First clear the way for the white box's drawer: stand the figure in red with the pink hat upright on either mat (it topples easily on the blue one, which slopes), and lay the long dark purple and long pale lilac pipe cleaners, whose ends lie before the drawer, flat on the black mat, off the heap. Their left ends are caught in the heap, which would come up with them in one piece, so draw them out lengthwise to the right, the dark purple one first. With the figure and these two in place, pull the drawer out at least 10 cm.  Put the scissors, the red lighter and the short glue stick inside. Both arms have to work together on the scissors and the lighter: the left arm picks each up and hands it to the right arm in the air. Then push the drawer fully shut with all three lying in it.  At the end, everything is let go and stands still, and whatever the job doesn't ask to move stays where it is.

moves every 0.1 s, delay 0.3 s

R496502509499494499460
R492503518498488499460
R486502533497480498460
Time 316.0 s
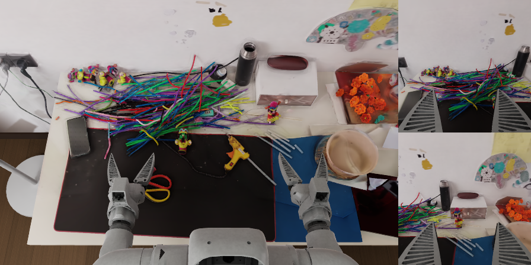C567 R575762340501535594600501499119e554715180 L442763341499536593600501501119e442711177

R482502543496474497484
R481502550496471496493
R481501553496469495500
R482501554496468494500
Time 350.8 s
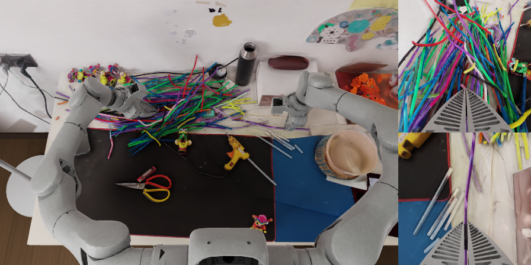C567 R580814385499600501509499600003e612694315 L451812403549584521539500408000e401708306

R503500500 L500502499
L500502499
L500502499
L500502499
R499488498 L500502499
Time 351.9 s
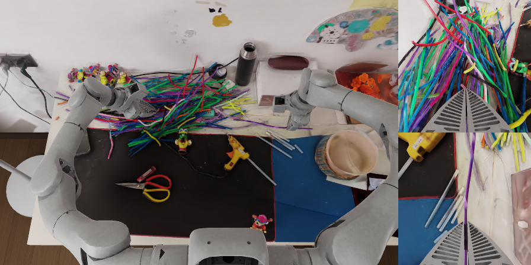C567 R580805381501600500509500600003e615689313 L451812403549584521539500408000e401708306

R467499451500495501500e508508490
R466501451500495500500
R465502448499495500500 L500501499
R465502449499495501500
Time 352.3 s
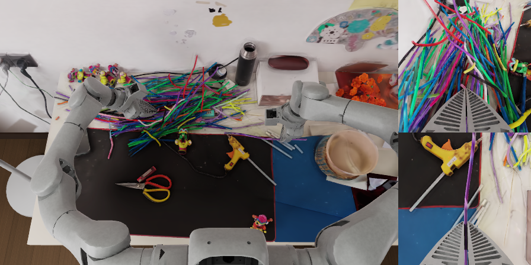C567 R570799366501600501504499600003e619686309 L451812403549585521539500408000e401708306

R465502449499495500500
R466502449499495500500
R466503448499494500500
R471504451499495500500
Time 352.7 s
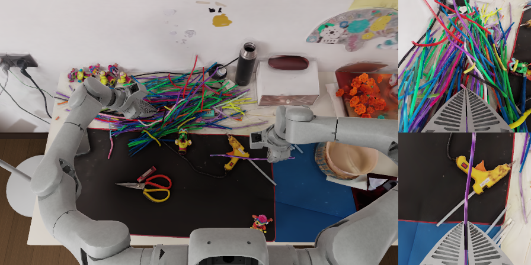C567 R557799347501600501498499600003e619690309 L451812403549585521539500408000e401708306

R473502460500495500500
R475500468501495500500
R476500469501495500500
R477507469500496500500e473501518
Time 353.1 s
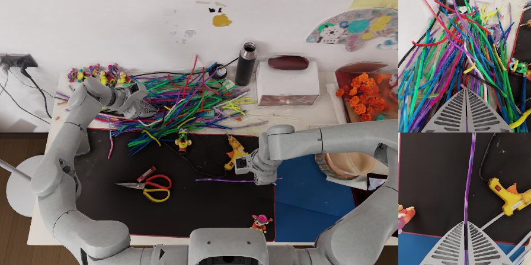C567 R545800327501600499492501600003e613694314 L451812403549585521539500408000e401708306

R477513469500496500500e471502518
R484523481
R490531493
R496529495
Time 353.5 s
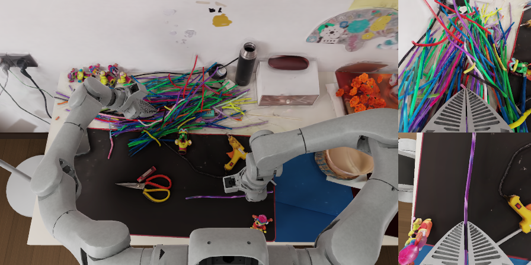C567 R536802315501600500487500599003e604694321 L451812403549585521539500408000e401708306

R497523494e493499504
R498512495e494491505
R495501504
R496499503
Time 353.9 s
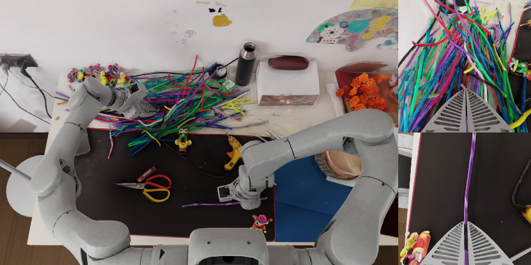C567 R534813311501600500485500599003e600698322 L451812403549585521539500408000e401708306

R498500500
R498500500
R498500500
hold
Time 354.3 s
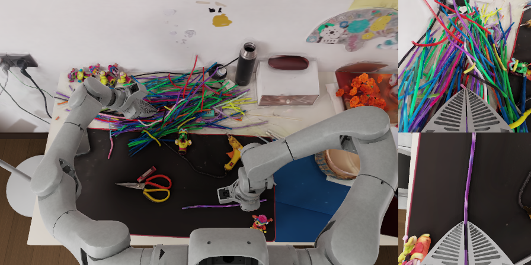C567 R534814311501600500485500599003e599696324 L451812403549585521539500408000e401708306

hold
hold
R499500500500500500517
R499500500500500500517
R500500500500500500511
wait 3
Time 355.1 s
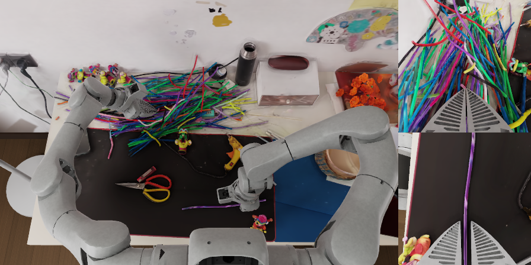C567 R533814311501600500485500599017e598696324 L451812403549585521539500408000e401708306

hold
R500487500
R500474500
R499456505e500457506
R501445507e500445505
R504454522
